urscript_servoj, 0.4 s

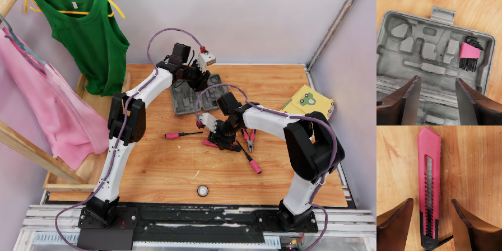R joints 30 105 64 -33 -18 -47, 292 -100 26, 6 41 -91, 98 -18 -2, 46. L joints -25 143 127 -26 33 25, 536 -33 103, 34 -76 -56, -91 -42 2, 41. Camera -118 11 854, 51 3 -86, 2 -100 -2
servoj([0.5305, 1.8336, 1.1178, -0.5764, -0.3195, -0.8187]) # right
rq_move(123) # right
servoj([-0.4441, 2.4968, 2.2191, -0.4472, 0.5761, 0.4381]) # left
rq_move(136) # left

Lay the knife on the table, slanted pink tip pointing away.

servoj([0.5334, 1.8492, 1.0915, -0.5220, -0.3156, -0.8138]) # right
rq_move(121) # right
servoj([-0.4426, 2.5064, 2.2317, -0.4561, 0.5827, 0.4430]) # left
rq_move(135) # left
